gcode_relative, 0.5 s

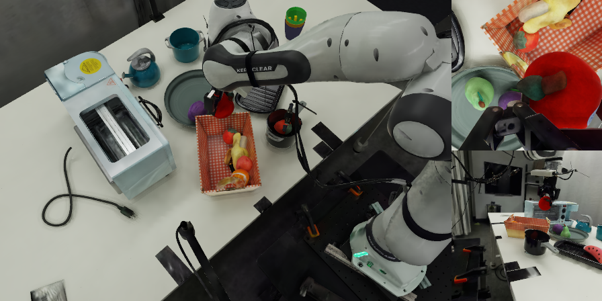R 572 114 209, -1 14 -99, -35 93 14, 68. Camera 113 469 1059, 35 -29 -89, -65 -76 -1

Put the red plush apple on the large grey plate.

G91 G1 X59.8 Y-36.8 Z-14.0 A-1.4 B-1.6 C0.2 S27.9
